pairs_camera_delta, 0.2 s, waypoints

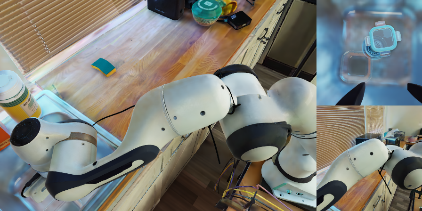R -284 249 758, 0 59 81, 58 -66 48, 84. Camera 984, 0 -57 -82

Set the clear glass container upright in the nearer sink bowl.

position x=-1 y=-1 z=-2 rotation rx=+1.8 ry=+0.9 rz=+0.8 grip=+1
